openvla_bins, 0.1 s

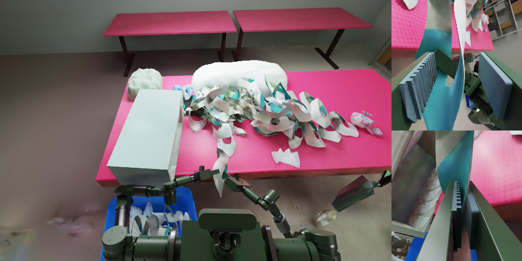R 169 258 1100, -58 -39 71, 68 25 69, 5. L 108 236 1035, 83 -9 55, 48 -37 -79, 40. Camera 1132, -1 -65 -76

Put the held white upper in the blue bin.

128 128 128 128 128 128 0 128 127 129 127 128 128 95
